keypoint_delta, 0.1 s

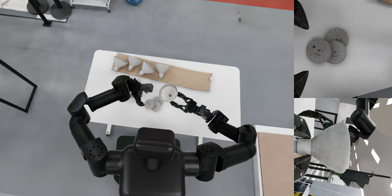R 168 1135 384, -88 -10 46, 47 -18 87, 36. L 7 1260 405, 40 91 -12, -21 -4 -98, 84. Camera 1354, 1 95 31, 100 -1 0

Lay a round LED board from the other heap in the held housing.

R513509495521486538489502476 L520532493477510499496502510
